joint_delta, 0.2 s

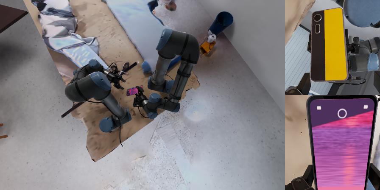R joints 45 -70 -146 -101 53 88, 143 -41 126, 83 2 -55, 49 -47 73, 79. L joints -93 -120 -108 -136 60 56, 224 32 166, -88 -46 6, 32 -49 81, 88. Camera -56 13 1163, 13 -8 -99, -50 -87 0

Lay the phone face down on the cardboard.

R506469512458470545459
